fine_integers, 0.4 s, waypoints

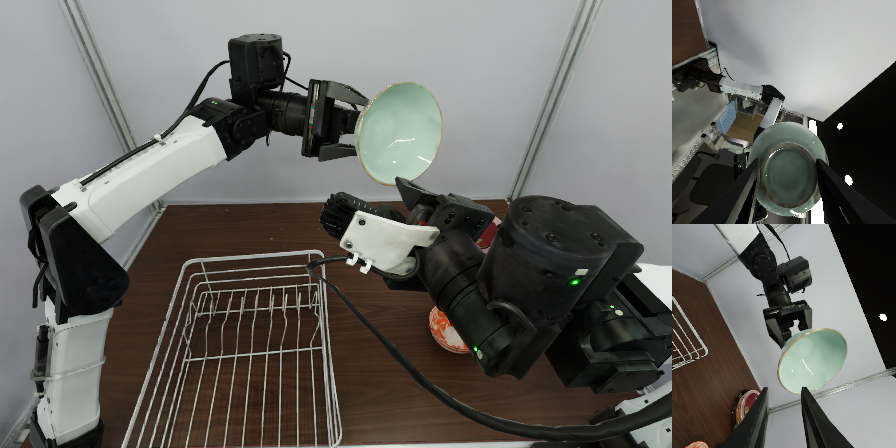R 139 -58 438, 95 30 2, 12 -42 90, 31. L 269 -43 461, -44 -90 -1, 31 -16 94, 54. Camera -170 11 657, 77 0 -63, -1 -100 -1
13921,-5843,43796,14213,12303,17573,3096,26932,-4323,46126,16124,-751,-6329,5385

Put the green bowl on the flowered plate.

13935,-5885,43798,14232,12256,17575,3246,26577,-3917,47198,15863,-1268,-5952,1330
